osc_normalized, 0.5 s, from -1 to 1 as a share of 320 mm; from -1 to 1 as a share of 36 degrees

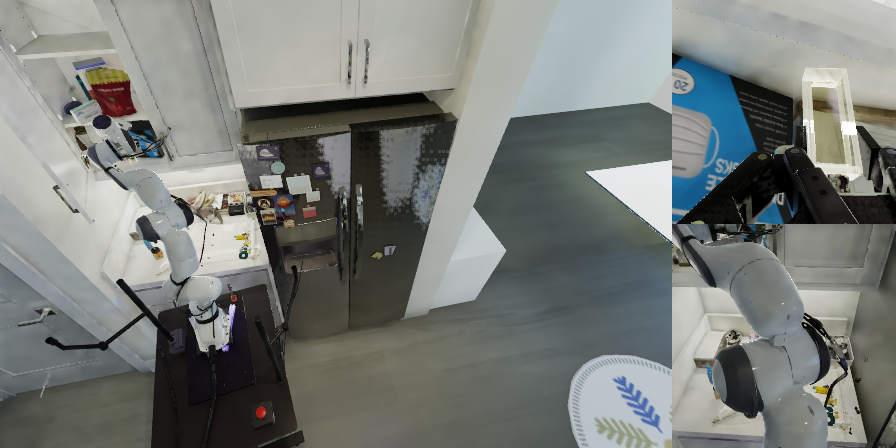R 704 181 605, 62 10 -78, -18 98 -2, 36. Camera -940 -346 1503, 65 -24 -72, -34 -94 0

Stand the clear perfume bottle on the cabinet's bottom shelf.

[0.001, 0.000, -0.012, -0.003, 0.003, -0.005, 1.00]
